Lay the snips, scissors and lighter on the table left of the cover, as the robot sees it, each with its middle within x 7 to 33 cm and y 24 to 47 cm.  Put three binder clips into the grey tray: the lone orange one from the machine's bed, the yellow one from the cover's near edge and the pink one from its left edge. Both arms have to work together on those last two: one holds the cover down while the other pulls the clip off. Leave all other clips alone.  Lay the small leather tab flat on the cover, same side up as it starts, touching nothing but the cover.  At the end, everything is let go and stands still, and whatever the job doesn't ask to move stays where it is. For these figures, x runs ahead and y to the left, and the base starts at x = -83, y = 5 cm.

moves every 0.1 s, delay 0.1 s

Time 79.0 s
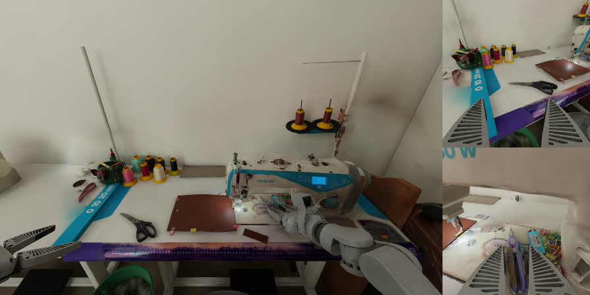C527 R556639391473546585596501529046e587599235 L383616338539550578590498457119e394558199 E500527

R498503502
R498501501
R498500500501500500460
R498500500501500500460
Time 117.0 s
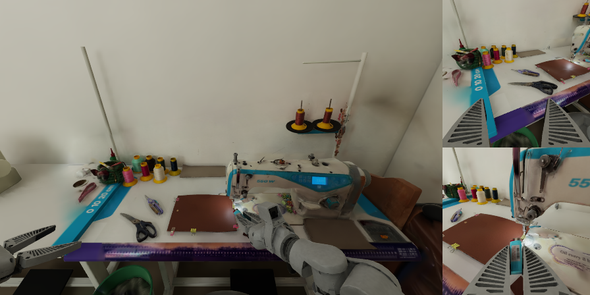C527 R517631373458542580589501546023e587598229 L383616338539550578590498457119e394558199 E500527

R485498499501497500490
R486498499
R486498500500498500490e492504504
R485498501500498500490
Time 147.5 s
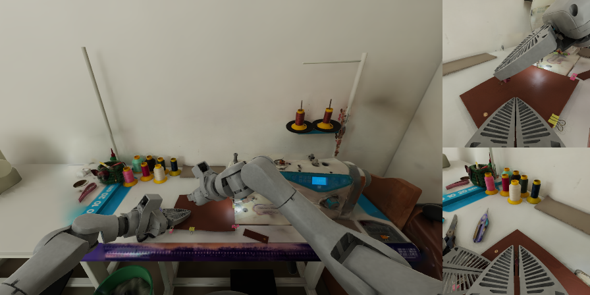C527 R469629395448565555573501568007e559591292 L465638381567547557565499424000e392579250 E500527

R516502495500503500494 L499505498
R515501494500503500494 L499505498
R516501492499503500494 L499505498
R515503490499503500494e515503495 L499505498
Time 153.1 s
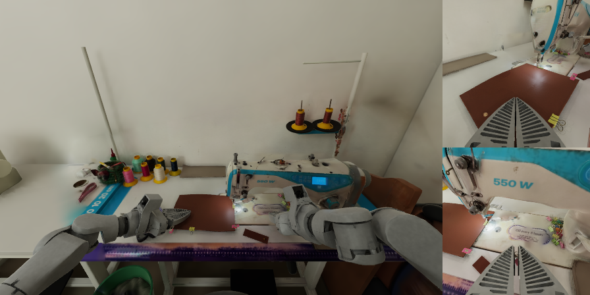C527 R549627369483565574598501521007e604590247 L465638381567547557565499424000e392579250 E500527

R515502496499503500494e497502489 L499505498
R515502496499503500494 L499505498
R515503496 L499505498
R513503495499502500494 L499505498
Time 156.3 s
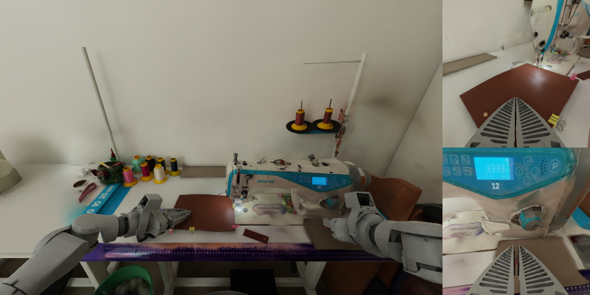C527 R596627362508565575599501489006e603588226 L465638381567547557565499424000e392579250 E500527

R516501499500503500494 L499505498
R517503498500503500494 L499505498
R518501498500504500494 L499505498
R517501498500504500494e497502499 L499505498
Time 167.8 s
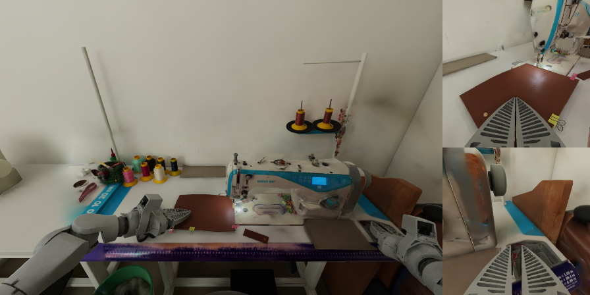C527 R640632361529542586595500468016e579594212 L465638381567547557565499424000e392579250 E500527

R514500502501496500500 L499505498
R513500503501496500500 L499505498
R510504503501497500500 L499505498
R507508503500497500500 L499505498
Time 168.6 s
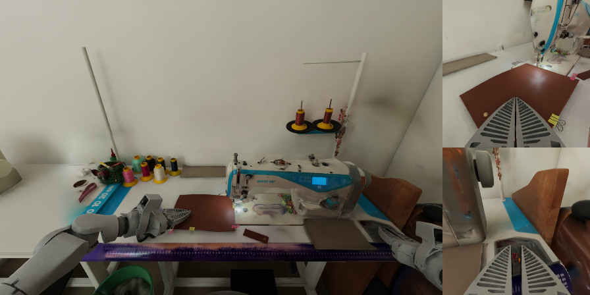C527 R648638361524543587596500474016e585593213 L465638381567547557565499424000e392579250 E500527

R498508504 L499505498
R499506504 L499505498
R498506504 L499505498
R498504503 L499505498
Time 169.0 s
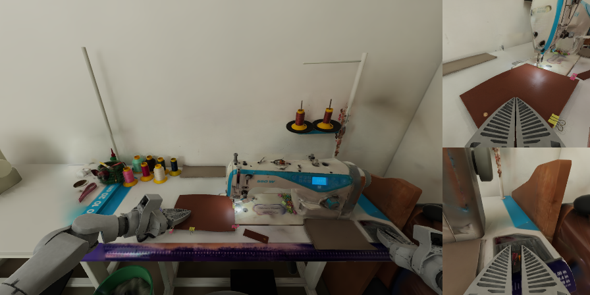C527 R648641362524542587597500474016e584593214 L465638381567547557565499424000e392579250 E500527

R498503502 L499505498
R497503501500499501514 L499505498
R497502501500499501508 L499505498
R499502501 L499505498
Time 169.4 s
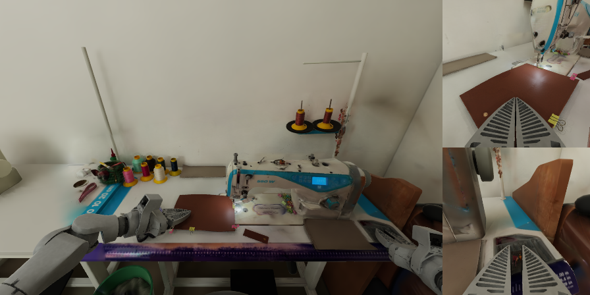C527 R648641362523542588597501475024e584594214 L465638381567547557565499424000e392579250 E500527

R500502501 L499505498
R500502500 L499505498
R500502500 L499505498
R500496500 L499505498
R499490500 L499505498
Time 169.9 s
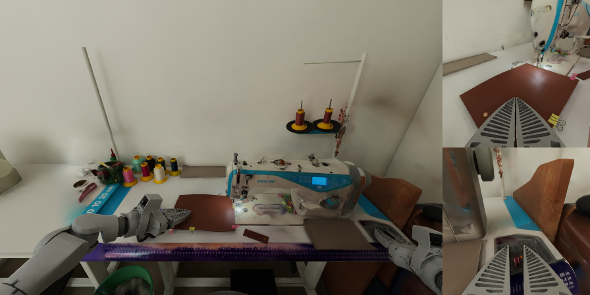C527 R648641362523542588597501475024e584593214 L465638381567547557565499424000e392579250 E500527

R499485501 L499505498
R499486502 L499505498
R499486502 L499505498
R499485501 L499505498
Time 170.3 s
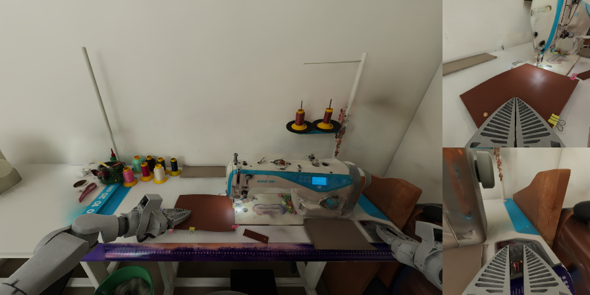C527 R648636362523542588597501475024e585593213 L465638381567547557565499424000e392579250 E500527

R499484501 L499505498
R499486501e499501502 L499505498
R499492501e498502502 L499505498
R498497502 L499505498
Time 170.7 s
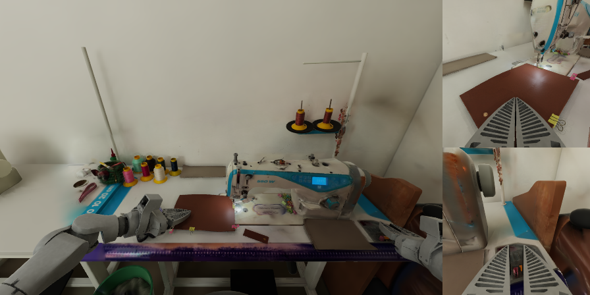C527 R648632362523543588597501475024e586593213 L465638381567547557565499424000e392579250 E500527

R499498503 L499505498
R499498503 L499505498
R499498502 L499505498
R499498502 L499505498
R499498502 L499505498
R499499502 L499505498
L499505498
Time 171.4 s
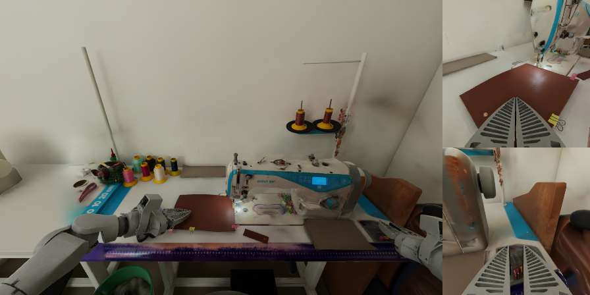C527 R648631362523542588597501475024e586593214 L465638381567547557565499424000e392579250 E500527

L499505498
L499505498
L499505498
L499505498
R494500500500498500518 L499505498
R487500500500496500518 L499505498
R484500499500494500510 L499505498
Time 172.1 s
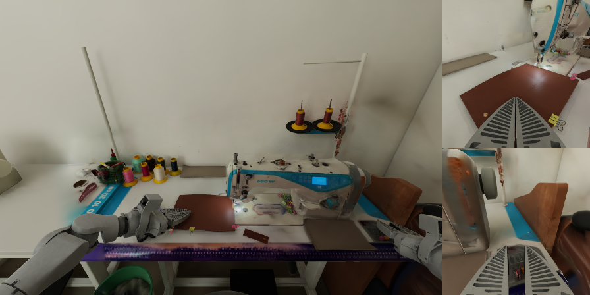C527 R645631363520542588597501477039e586593213 L465638381567547557565499424000e392579250 E500527

R485500499500494499500 L499505498
R486500499500495499500 L499505498
R485500499500495500500 L499505498
R487499499500495500500 L499505498
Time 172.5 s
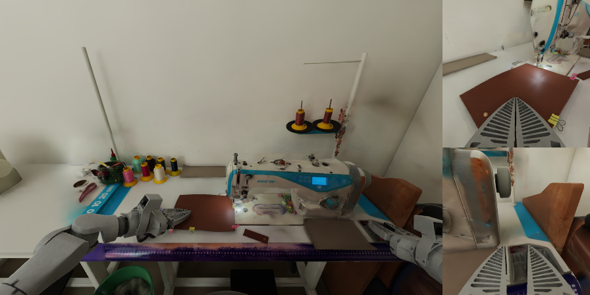C527 R638631363513542590599501485040e587591211 L465638381567547557565499424000e392579250 E500527

R487499499499495499500 L499505498
R486499499500494499500 L499505498
R485500499500494500500 L499505498
R485501499499495500500 L499505498
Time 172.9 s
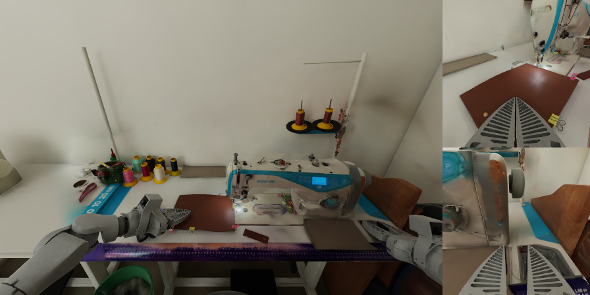C527 R633631363507542590600501492040e589589209 L465638381567547557565499424000e392579250 E500527

R485501499499495499500 L499505498
R483501499500494500500 L499505498
R486501499500495500500 L499505498
R487501498500495499500 L499505498
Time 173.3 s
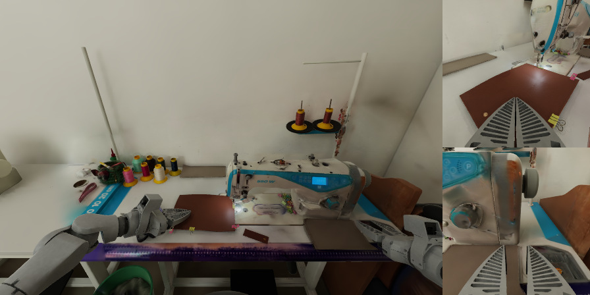C527 R627630363500543590600501499040e590588208 L465638381567547557565499424000e392579250 E500527

R486500499500494499500 L499505498
R485500499500494500500 L499505498
R485500499499495500500 L499505498
R485501499499495500500 L499505498
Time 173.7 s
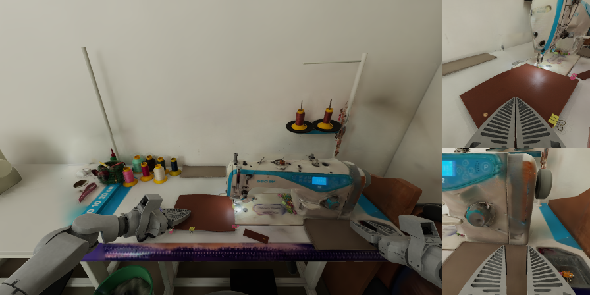C527 R622630363494543590600500507040e592587207 L465638381567547557565499424000e392579250 E500527

R484501498499494500500 L499505498
R486502498500495500500 L499505498
R487501499500495499500 L499505498
R486501499500495499500 L499505498
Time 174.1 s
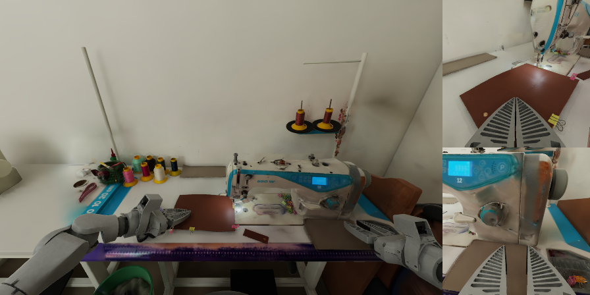C527 R616630363487544589599500514040e593586207 L465638381567547557565499424000e392579250 E500527

R485500499500494500500 L499505498
R484500499500494500500 L499505498
R485500499499495500500 L499505498
R485500499499494500500 L499505498
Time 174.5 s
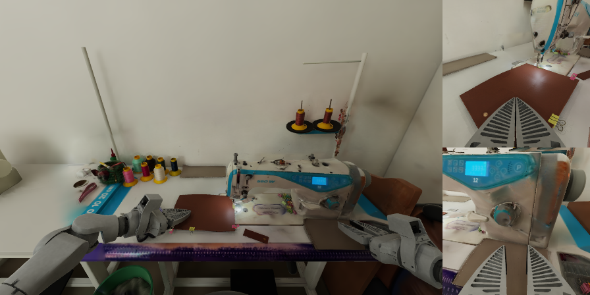C527 R610630364481544588598500521040e595585207 L465638381567547557565499424000e392579250 E500527

R486501498499495500500 L499505498
R487502498500495500500 L499505498
R484501499500494500500 L499505498
R485501499500494499500 L499505498
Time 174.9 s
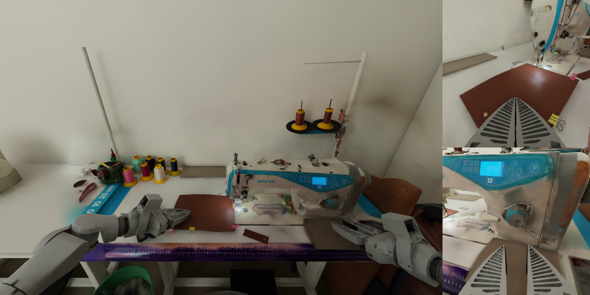C527 R603630363474544586596500529040e597584208 L465638381567547557565499424000e392579250 E500527

R485500499500495499500 L499505498
R485501499500495500500 L499505498
R484500499500494500500 L499505498
R487500500500495500500 L499505498
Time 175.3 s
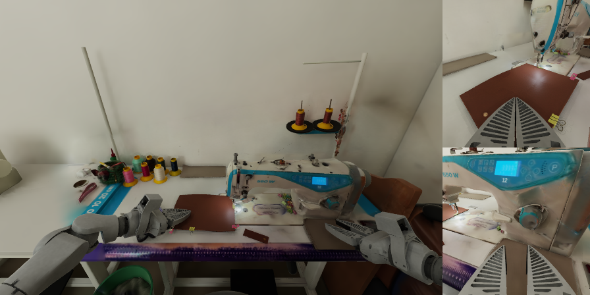C527 R597630363468545584593500536040e599583208 L465638381567547557565499424000e392579250 E500527

R487500500500495499500 L499505498
R486500500500495499500 L499505498
R485499500500494500500 L499505498
R485499501500494500500 L499505498
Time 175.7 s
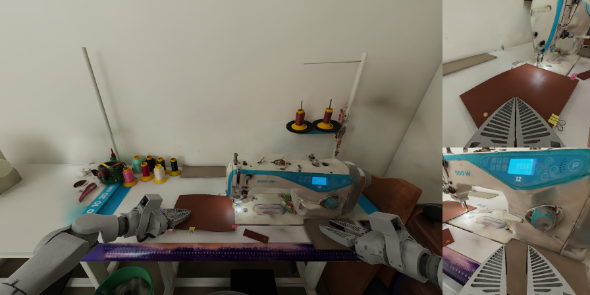C527 R591631363462545581591500542040e600583210 L465638381567547557565499424000e392579250 E500527

R485499501500494500500 L499505498
R485499501500494500500e501502506 L499505498
R487499501501495500500e500503505 L499505498
R488500501500496500500 L499505498
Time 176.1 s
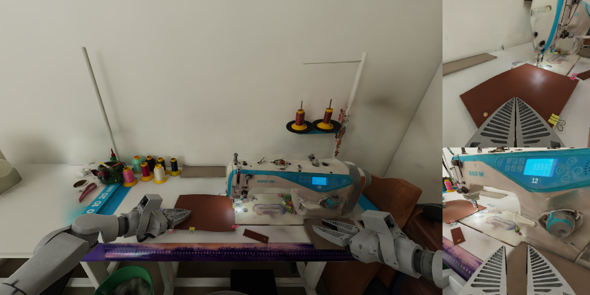C527 R585631363456545577587500549040e602583212 L465638381567547557565499424000e392579250 E500527

R486501500500495499500 L499505498
R485501500500494499500 L499505498
R485500500500494500500 L499505498
R486499501500495500500 L499505498
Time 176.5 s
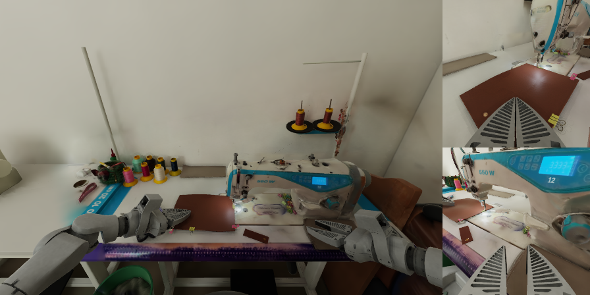C527 R579631363451546574583500556040e603583214 L465638381567547557565499424000e392579250 E500527

R485500501500495500500 L499505498
R486500500501495500500 L499505498
R487500501501495500500 L499505498
R486500501500494500500 L499505498
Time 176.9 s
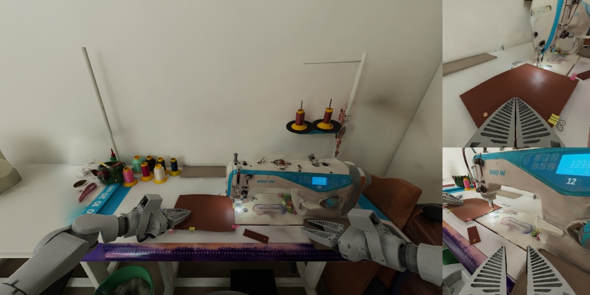C527 R573632363446546570579500561040e605583217 L465638381567547557565499424000e392579250 E500527

R486500501500494499500 L499505498
R486499501501494499500 L499505498
R485500500501494500500 L499505498
R486500501500495500500 L500505498
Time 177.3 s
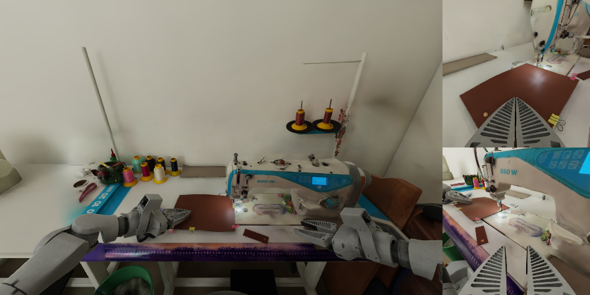C527 R567632363440546565574500567040e607583220 L465638381567547557565499424000e392579250 E500527

R488500501500495499500 L499505498
R487500501500495499500 L499505498
R486501500500495500500 L499505498
R486501500500495500500 L499505498
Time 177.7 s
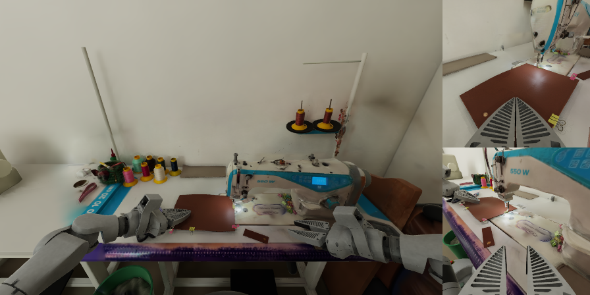C527 R561633363436547561569500572040e608583223 L465638381567547557565499424000e392579250 E500527

R486500501500494500500 L499505498
R486500501501494500500 L499505498
R486499502501495499500 L499505498
R488499501500495499500 L499505498
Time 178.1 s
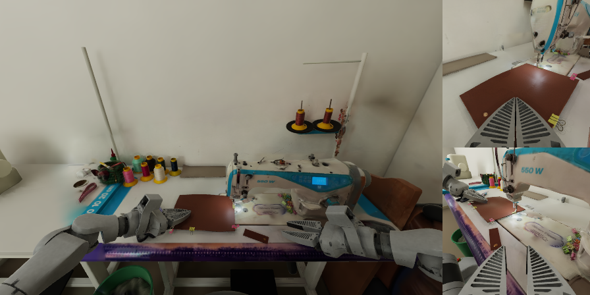C527 R555633363432547556563500577040e609583227 L465638381567547557565499424000e392579250 E500527

R487500501500495500500 L499505498
R487502501500495500500 L499505498
R486500501500494500500 L499505498
R486499502501494500500 L499505498
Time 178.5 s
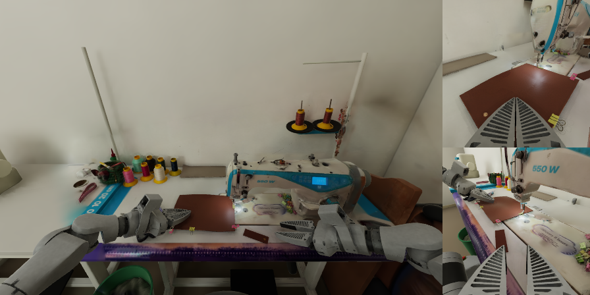C527 R549634362428548550557501582040e610584231 L465638381567547557565499424000e392579250 E500527

R487499502501495500500 L499505498
R488499502501495499500 L499505498
R489499502501495499500 L499505498
R493499502500497500500 L499505498
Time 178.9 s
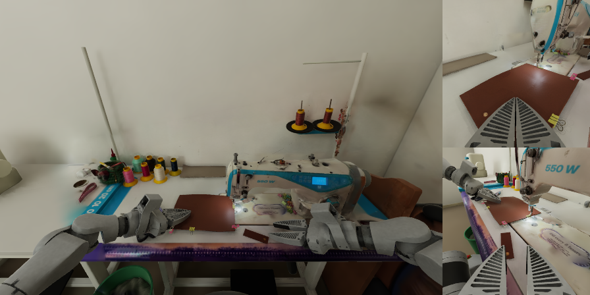C527 R543634362424548545551501586040e610584236 L465638381567547557565499424000e392579250 E500527

R493499502500498500500 L499505498
R492500500500497500500 L499505498
R492500500500497500500 L499505498
R493500501500497500500 L499505498
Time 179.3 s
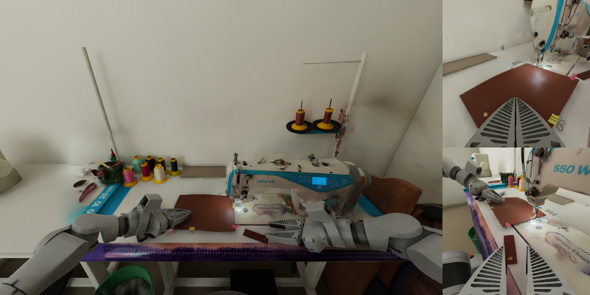C527 R540634362423548542548501587040e611584238 L465638381567547557565499424000e392579250 E500527

R493500501500497500500 L499505498
R495500501501497500500 L499505498
R495500501 L499505498
R495500501501498500500 L499505498
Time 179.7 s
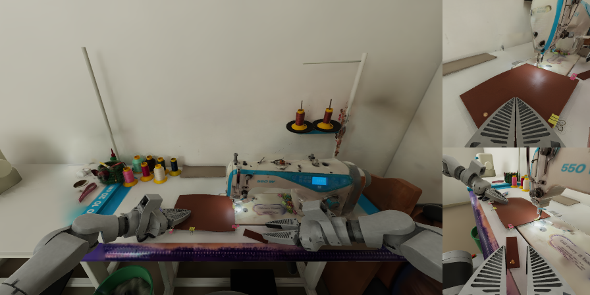C527 R537635362422548539545501589040e610585240 L465638381567547557565499424000e392579250 E500527

R495499501 L499505498
R495499501500498500500 L499505498
R495500500 L499505498
R497500501500498499500 L499505498
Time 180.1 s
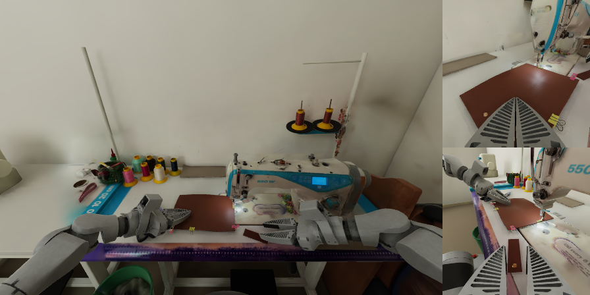C527 R535634362420548538543501590040e610585242 L465638381567547557565499424000e392579250 E500527

R496501500 L499505498
R496501501500498500500 L499505498
R496501500 L499505498
R496500502500498500500 L499505498
